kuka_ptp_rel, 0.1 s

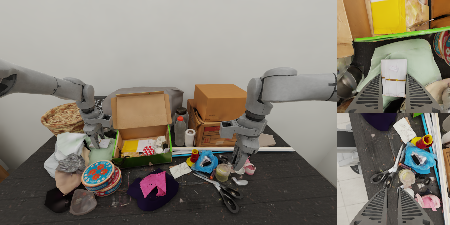R joints 34 -69 -110 -131 25 -70 63, 271 -260 169, 0 0 -100, 98 -18 0, 28. L joints -35 44 141 -66 -30 10 -52, 483 422 99, 15 8 -98, -99 1 -15, 62. Base. Camera -118 26 649, 86 0 -50, 0 -100 1

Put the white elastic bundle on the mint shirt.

R: GRIP(28.6)
L: PTP_REL {A1 0.21, A2 -0.08, A3 -0.12, A4 0.21, A5 0.00, A6 -0.03, A7 0.01}
L: GRIP(57.2)
